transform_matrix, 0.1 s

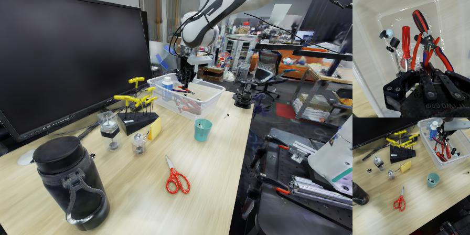R 673 -106 124, -1 1 -100, 37 93 0, 13. Camera 303 578 420, 43 -72 -54, -83 -55 6
matrix: -0.929 0.371 -0.012 0.673 0.370 0.929 0.009 -0.106 0.015 0.003 -1.000 0.124; gripper: 0.013

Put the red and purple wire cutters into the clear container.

matrix: -0.930 0.368 0.001 0.688 0.368 0.930 0.001 -0.115 -0.001 0.001 -1.000 0.087; gripper: 0.000
